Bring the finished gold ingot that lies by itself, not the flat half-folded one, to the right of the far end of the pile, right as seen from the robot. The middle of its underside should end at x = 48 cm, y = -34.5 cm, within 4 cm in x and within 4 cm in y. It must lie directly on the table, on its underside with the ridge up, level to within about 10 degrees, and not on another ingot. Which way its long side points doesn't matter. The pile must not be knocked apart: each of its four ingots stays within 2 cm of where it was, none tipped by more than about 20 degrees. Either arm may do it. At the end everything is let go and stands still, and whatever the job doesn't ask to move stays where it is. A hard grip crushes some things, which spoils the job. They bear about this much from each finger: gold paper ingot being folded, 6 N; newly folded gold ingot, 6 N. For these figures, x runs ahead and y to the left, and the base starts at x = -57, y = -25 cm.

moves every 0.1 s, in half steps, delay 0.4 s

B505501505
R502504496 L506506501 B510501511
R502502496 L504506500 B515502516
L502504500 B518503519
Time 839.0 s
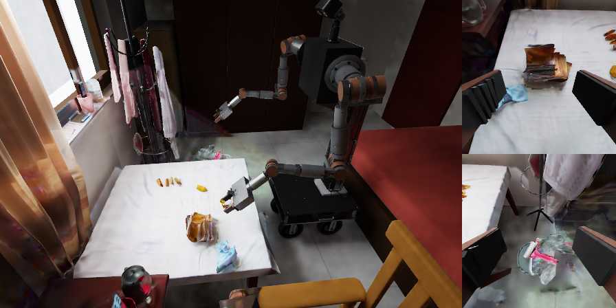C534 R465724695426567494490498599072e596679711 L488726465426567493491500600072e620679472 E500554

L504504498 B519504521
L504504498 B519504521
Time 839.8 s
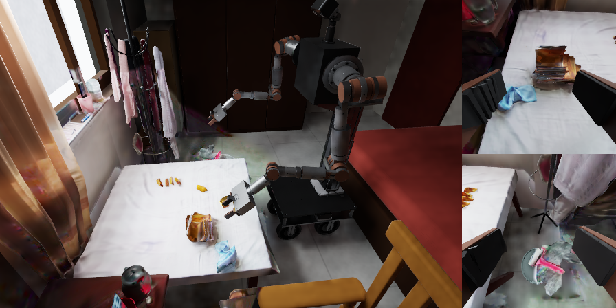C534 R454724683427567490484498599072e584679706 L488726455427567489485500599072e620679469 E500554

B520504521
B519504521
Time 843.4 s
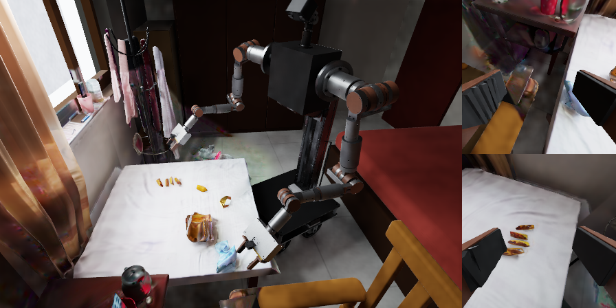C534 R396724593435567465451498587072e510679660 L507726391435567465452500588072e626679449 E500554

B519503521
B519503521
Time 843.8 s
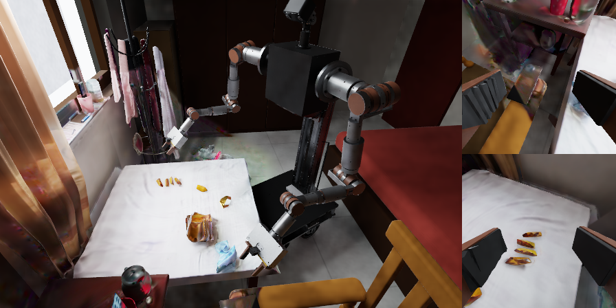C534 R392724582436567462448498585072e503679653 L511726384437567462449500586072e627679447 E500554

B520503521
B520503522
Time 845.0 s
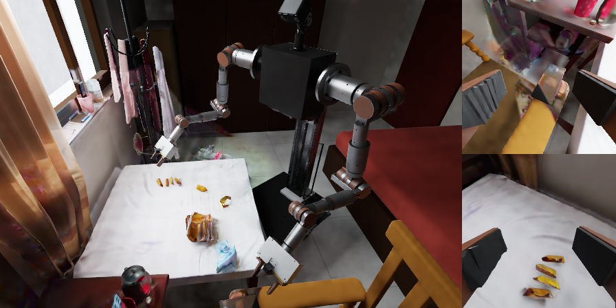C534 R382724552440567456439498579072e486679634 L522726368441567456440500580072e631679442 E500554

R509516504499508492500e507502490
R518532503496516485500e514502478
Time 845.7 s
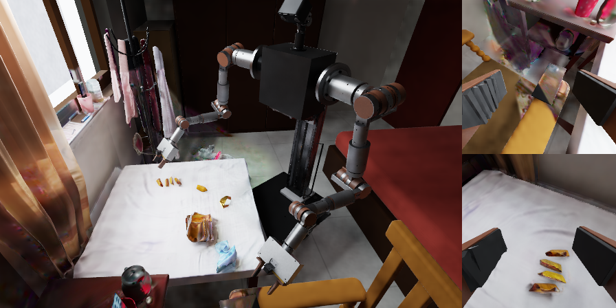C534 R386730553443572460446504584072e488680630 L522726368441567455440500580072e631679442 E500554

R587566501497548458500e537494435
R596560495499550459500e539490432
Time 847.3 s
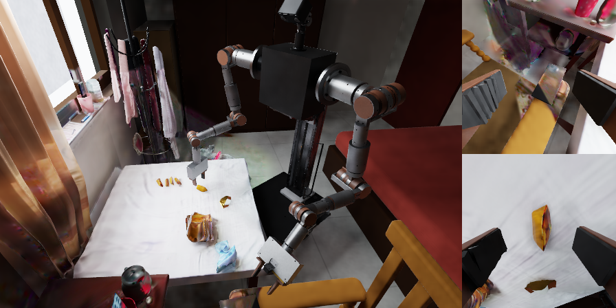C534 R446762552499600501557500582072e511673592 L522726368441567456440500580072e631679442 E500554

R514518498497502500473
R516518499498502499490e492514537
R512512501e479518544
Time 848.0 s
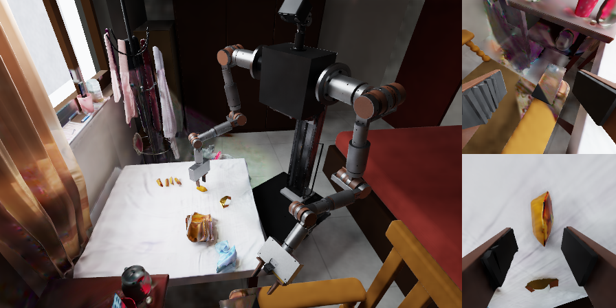C534 R449765551500600499558501581048e510674595 L522726368441567456440500580072e631679442 E500554

R499514504
R500512500
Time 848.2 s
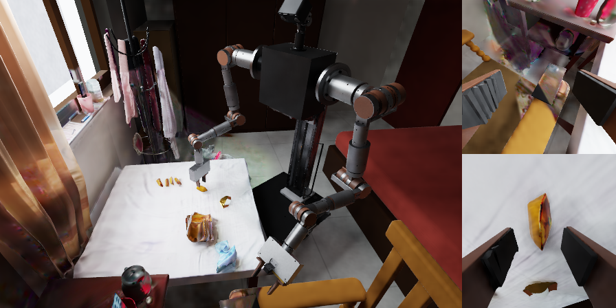C534 R449767551500600499558500581047e509675597 L522726368441567456440500580072e631679442 E500554

R500510500
R500510500e482506524
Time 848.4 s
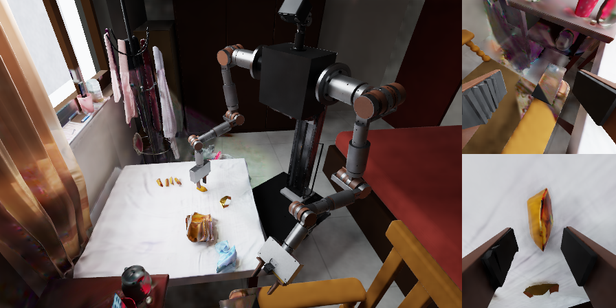C534 R450768551500600499558501581047e507676599 L522726368441567455440500580072e631679442 E500554

R500508500e477508527
R496508505
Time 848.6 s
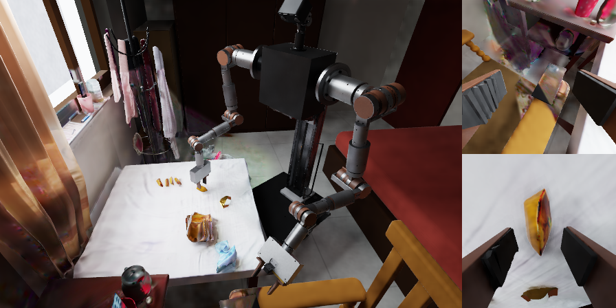C534 R450770551500600500558500581047e506677601 L522726368441567456440500580072e631679442 E500554

R499506502
R500506500
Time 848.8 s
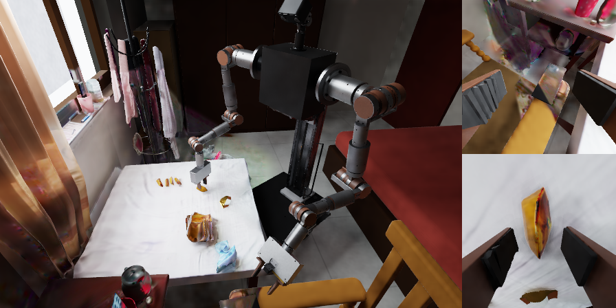C534 R450771551500600499558500581047e505677602 L522726368441567456440500580072e631679442 E500554

R500506500
R500506500e486504515
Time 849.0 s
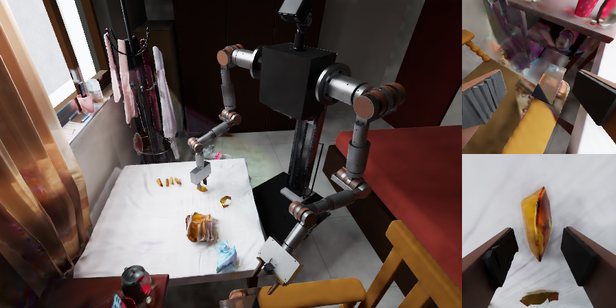C534 R450772551500600500558500581047e503677604 L522726368441567456440500580072e631679442 E500554

R500504500e484504518
R497504500
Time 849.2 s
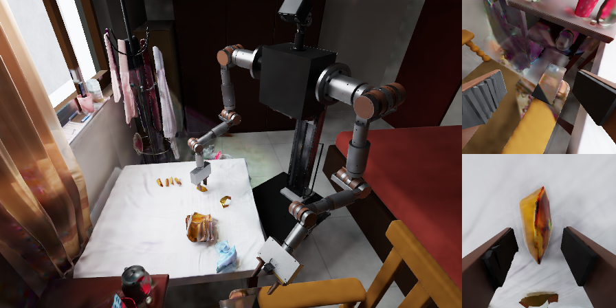C534 R450773552500600500558500581047e502678604 L522726368441567456440500580072e631679442 E500554

R500504500
R500504500
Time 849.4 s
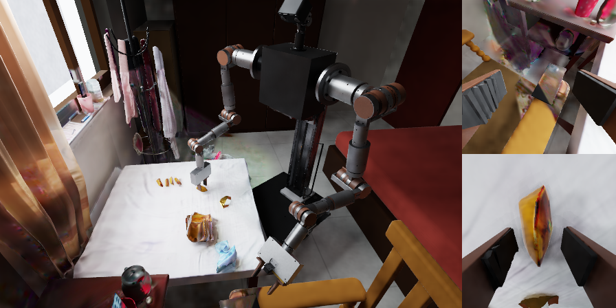C534 R450774551500600500558500581047e502678605 L522726368441567456440500580072e631679442 E500554

R500506500
R500504500
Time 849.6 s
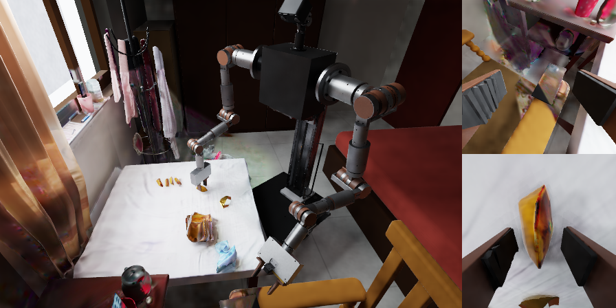C534 R450774552500600500558500581047e500678606 L522726368441567456440500580072e631679442 E500554

R500504500e490502510
R500506500e489502512
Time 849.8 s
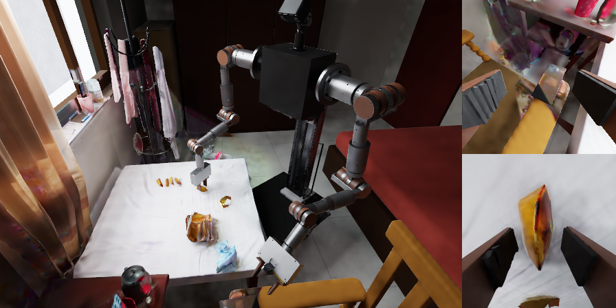C534 R450775552500600500558500581047e500678606 L522726368441567456440500580072e631679442 E500554

R497504500
hold
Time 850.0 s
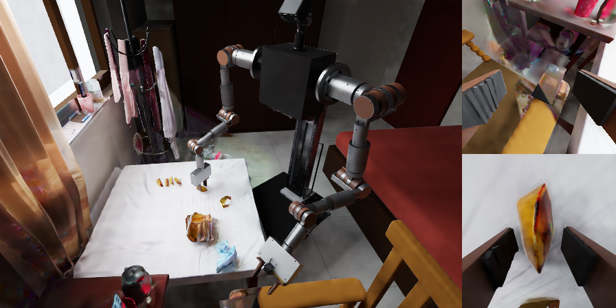C534 R450775552500600500558500581047e500678606 L522726368441567456440500580072e631679442 E500554

hold
hold
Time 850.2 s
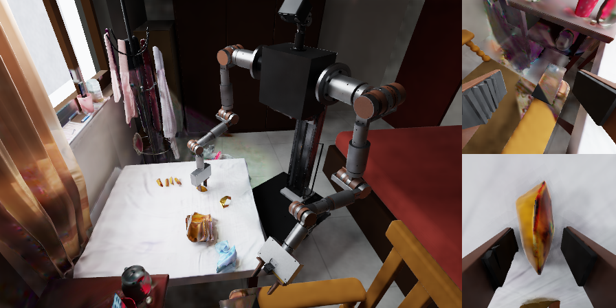C534 R450776552500600500558500581047e499678607 L522726368441567456440500580072e631679442 E500554

hold
R500500500499502502495
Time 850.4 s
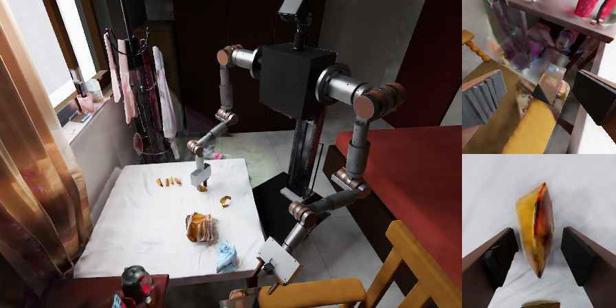C534 R450776552500600500558500581047e498678607 L522726368441567456440500580072e631679442 E500554

R500502500499502502495
hold
R500502500
R500502500
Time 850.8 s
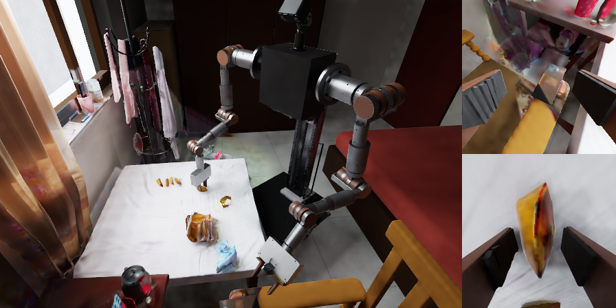C534 R450776551500600499558501581046e498678607 L522726368441567456440500580072e631679442 E500554

R500504500
hold
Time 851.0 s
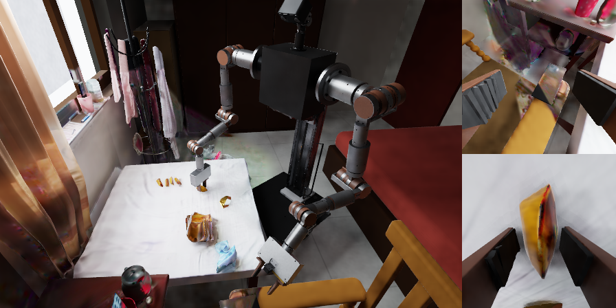C534 R449776551499600499559501581044e498678607 L522726367441567455440500580072e631679442 E500554

hold
hold
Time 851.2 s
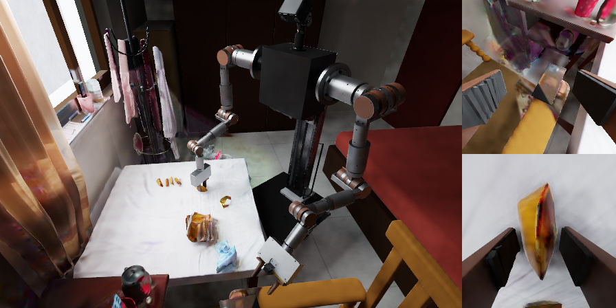C534 R450777551500600499559501581043e498678607 L522726367441567455440500580072e631679442 E500554

hold
R500500500500500500492
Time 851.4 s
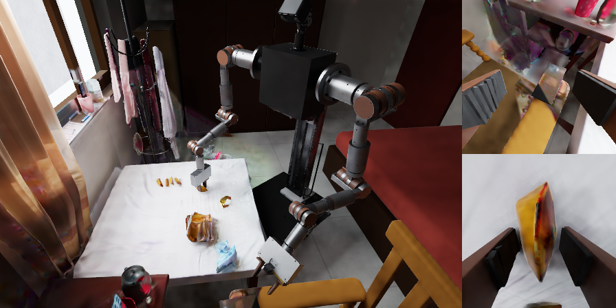C534 R450777551500600499559501581043e498678607 L522726368441567456440500580072e631679442 E500554

R500500500500500500492
hold
hold
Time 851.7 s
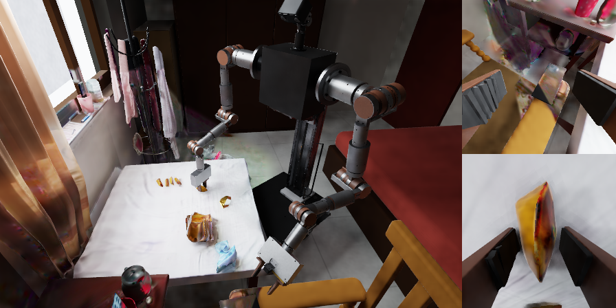C534 R450777551500600499559501581043e498678607 L522726368441567456440500580072e631679442 E500554

hold
hold
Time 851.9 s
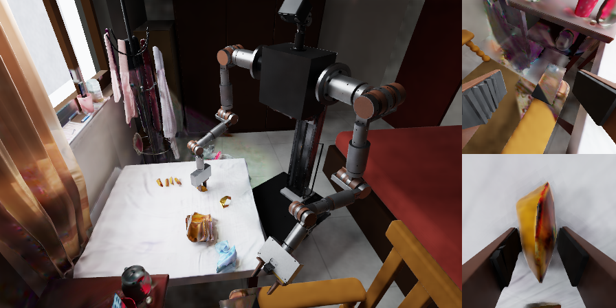C534 R450777552500600500559500581039e498678607 L522726368441567456440500580072e631679442 E500554

hold
hold
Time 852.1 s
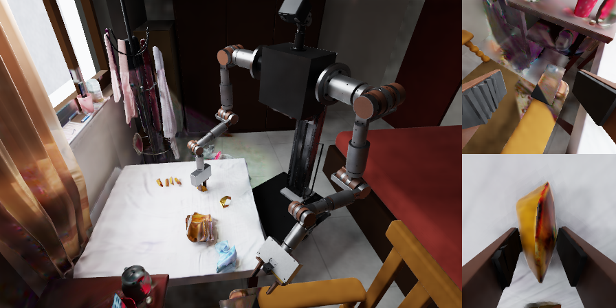C534 R450777552500600499559500581038e498678608 L521726368441567456440500580072e630679442 E500554

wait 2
R500488500
R500476500
R500472500
R500476500
R496476502
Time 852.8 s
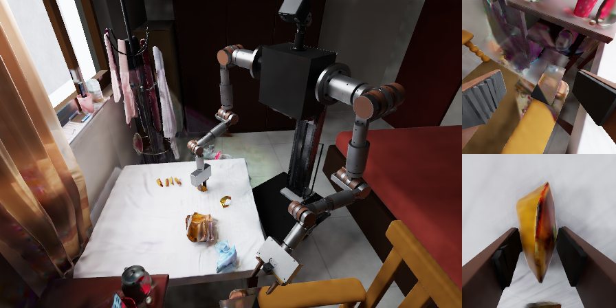C534 R450776552500600499559501581038e498678608 L521726368441567456440500580072e630679442 E500554

R495476504
R494474505
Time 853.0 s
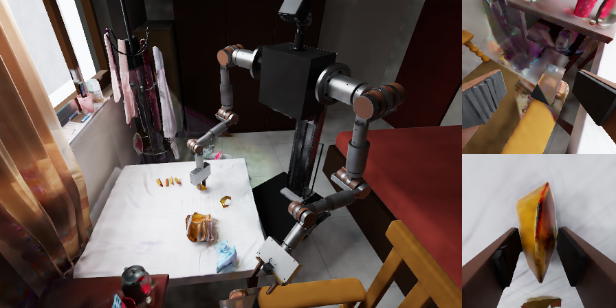C534 R449774552499600499559501580038e499678608 L521726368441567456440500580072e630679442 E500554

R494472505
R492474504
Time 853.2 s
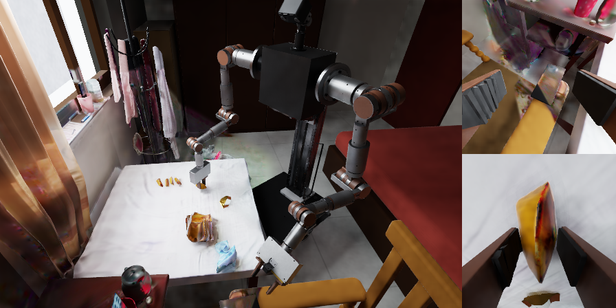C534 R449771552499600499559501581038e499678609 L521726368441567456440500580072e630679442 E500554

R492474504
R493474502e492502511
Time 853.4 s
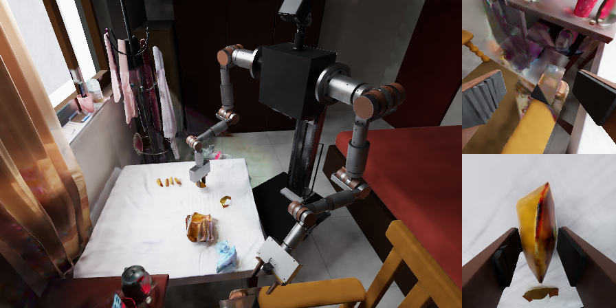C534 R449768552500600499559501581038e499679609 L521726368441567456440500580072e630679442 E500554

R496482502e492502511
R491484506
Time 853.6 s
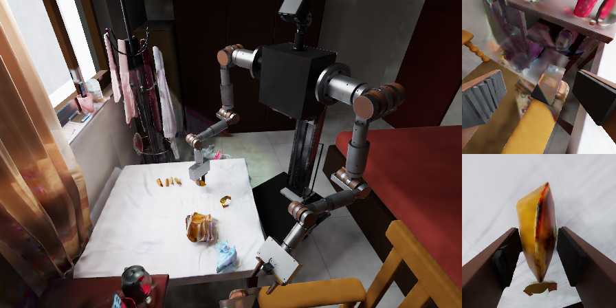C534 R448765552500600499559501581038e500679610 L521726368441567456440500580072e630679442 E500554

R487478508
R484476508
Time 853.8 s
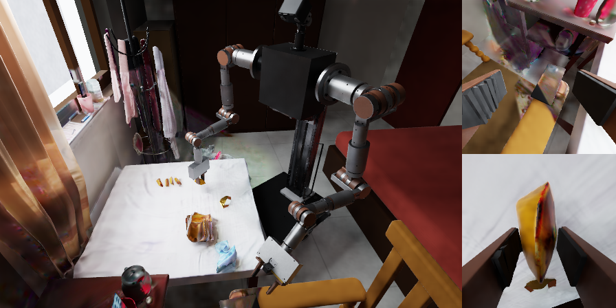C534 R448762553500600499559501581038e499679610 L521726368441567456440500580072e630679442 E500554

R483478510
R483478510
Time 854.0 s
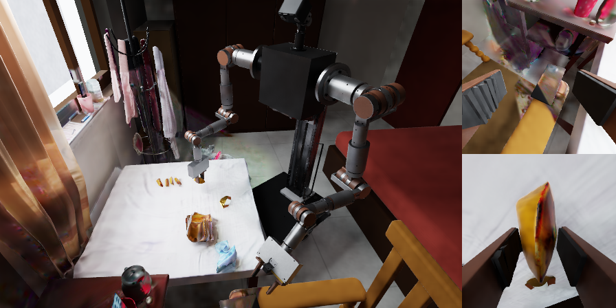C534 R447761553500600499559501581038e498679611 L521726368441567456440500580072e630679442 E500554

R486478509
R484478508
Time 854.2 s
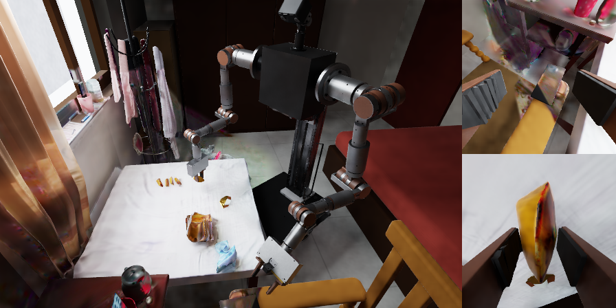C534 R446758554500600499559501581038e498679612 L521726368441567456440500580072e630679442 E500554

R487480508
R492490504
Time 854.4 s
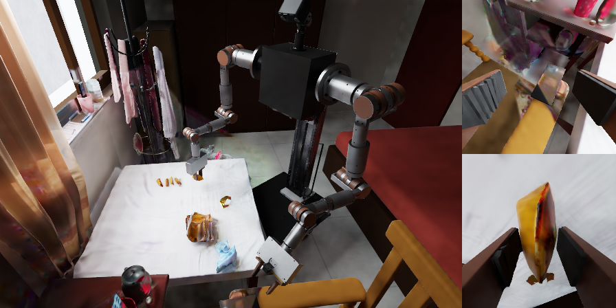C534 R444756555500600499559501581038e497679613 L521726368441567456440500580072e630679442 E500554

hold
hold
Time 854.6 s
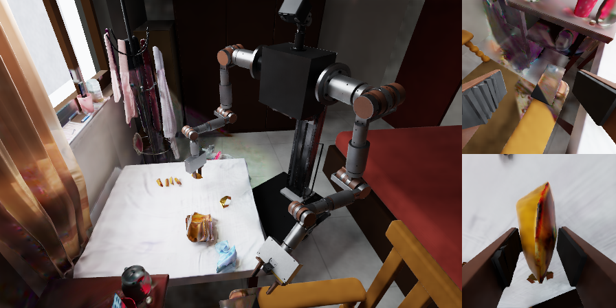C534 R443754556500600499559501581038e496679613 L521726368441567456440500580072e630679442 E500554

hold
R496502502500496500500e494500501
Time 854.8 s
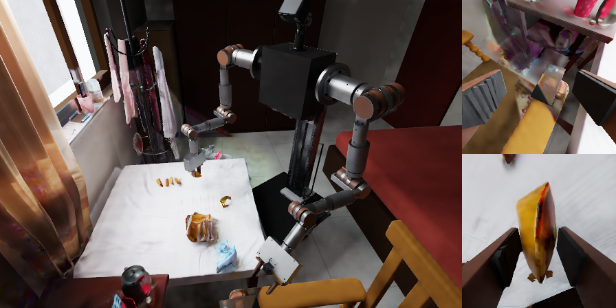C534 R442752557500600499559501581038e495679614 L521726368441567456440500580072e630679442 E500554

R484510505500488500500e480500507
R466520512501480498500e459500514
